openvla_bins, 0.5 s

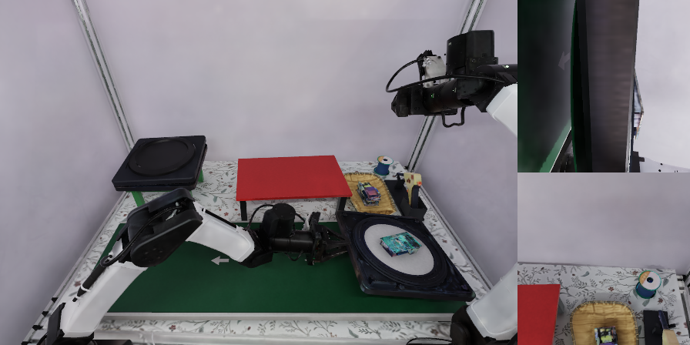R 385 -171 667, -1 -11 99, 100 -3 0, 78. L 216 183 669, 100 8 6, 10 -84 -54, 21. Camera 667, -2 -80 -60

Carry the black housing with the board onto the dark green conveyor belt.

128 128 128 128 128 128 226 131 150 145 127 122 136 0
